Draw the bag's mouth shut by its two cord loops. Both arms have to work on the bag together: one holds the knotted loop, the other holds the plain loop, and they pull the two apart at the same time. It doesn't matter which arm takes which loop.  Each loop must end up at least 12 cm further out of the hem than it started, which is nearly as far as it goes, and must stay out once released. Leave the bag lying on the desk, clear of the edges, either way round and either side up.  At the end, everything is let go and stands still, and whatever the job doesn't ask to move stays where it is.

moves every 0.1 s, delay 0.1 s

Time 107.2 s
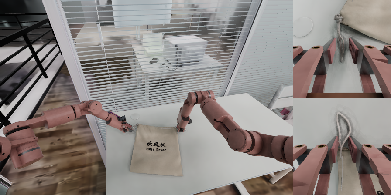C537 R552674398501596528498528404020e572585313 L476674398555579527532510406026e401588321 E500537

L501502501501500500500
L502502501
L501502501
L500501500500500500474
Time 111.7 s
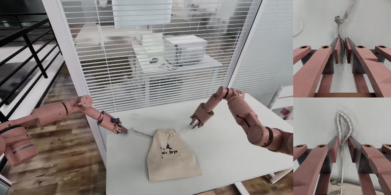C537 R576673404485596524548528417020e592588320 L470672391560579515512511401011e394587321 E500537

R502500501500499500490
R502501501 L500500499
R503500501 L499501499500502500490
R503500501500499500490 L499501499
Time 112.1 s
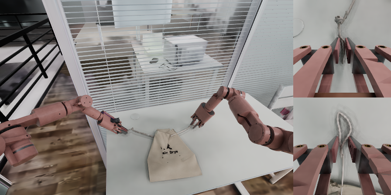C537 R577673404485596523550528418019e593587320 L469673390560579515511510401011e394587321 E500537

R502501501 L500500499
R502501501 L499501498
R503501501500499500490 L499501499
R503500501 L499501499500502500490
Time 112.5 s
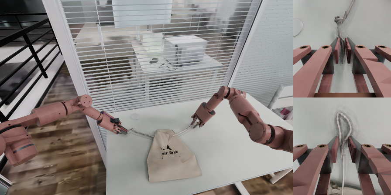C537 R578674405485596523551528418019e594587321 L469673390560579514510510401011e394587321 E500537

R502500501
hold
hold
hold
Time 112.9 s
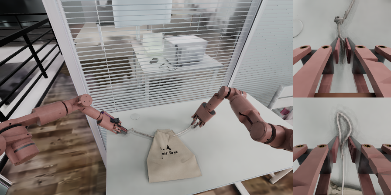C537 R578674405484596523551528419019e594586321 L469672390560579514509510401011e395586322 E500537

hold
hold
hold
R501500500500500500522 L500501499500501500530
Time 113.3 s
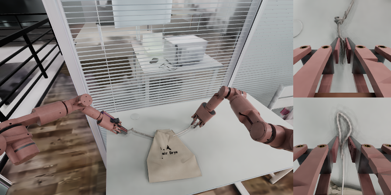C537 R578674405484596523551528419019e594586321 L469672390560579514509511401011e395586322 E500537

R501500500500500500522 L500501500500500500530
R500500500500500500518 L500500500500499500523
L500500499500500500506
hold
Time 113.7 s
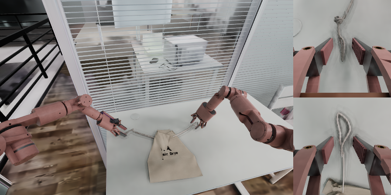C537 R579673405485596523551528419039e594586321 L469673390560579513508511401039e395586322 E500537

hold
hold
R501495499 L497495500
R502489498 L495490499
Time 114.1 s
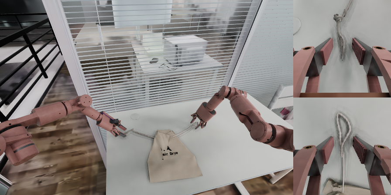C537 R579673406485596524551528419039e594586321 L468673390560579513508511401039e394586322 E500537

R501487498 L493489499
R501487498 L493490499
R502487498 L493489499
R502487498 L493489499
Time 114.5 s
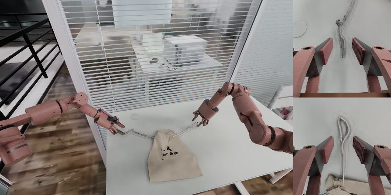C537 R580667405485596524551528419039e594588320 L466667389560579513508511401039e389586321 E500537

R501487498 L493490499
R501487498 L493489498
R501487498 L493489499
R501487498 L493489499
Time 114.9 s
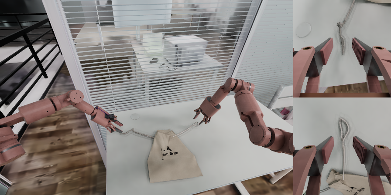C537 R581661404485596524551528419039e594589320 L463662389560579513508511401039e383586321 E500537

R501487498 L494489499
R501488499 L494490499
R502488498 L494490499
R502487498 L494489499
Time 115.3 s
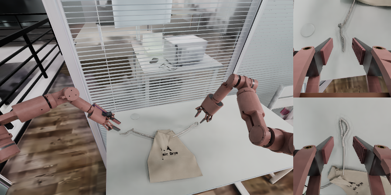C537 R582656402485596523551528419039e594589320 L461658388560579513508511401039e379584321 E500537

R501487498 L493489498
R501487498 L493489498
R501487498 L494489499
R502487498 L494489499
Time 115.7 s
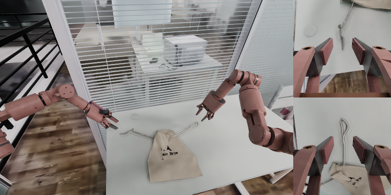C537 R582650401485596523551528419039e594588320 L458653387560579513508511401039e376583320 E500537

R501490499 L495492499
R500496500 L498497500
hold
hold
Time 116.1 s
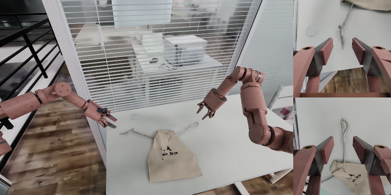C537 R582647401485596523551528419039e593588320 L457650387560579513508511401039e374582320 E500537

hold
hold
hold
hold
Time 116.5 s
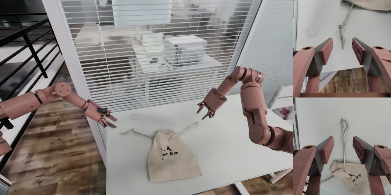C537 R582647401485596523551528419039e593588320 L457650387560579513508511401039e374582320 E500537

hold
hold
hold
hold
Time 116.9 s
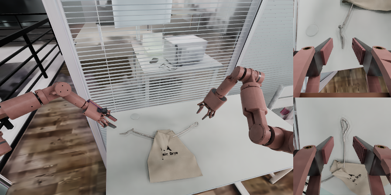C537 R582647401485596523551528419039e593588320 L457650387560579513508511401039e374582320 E500537

hold
hold
hold
hold
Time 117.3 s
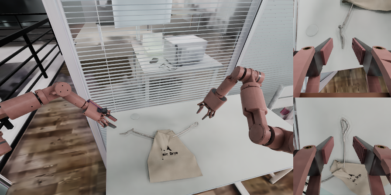C537 R582647401485596523551528419039e593588320 L457650387560579513508511401039e374582320 E500537

done
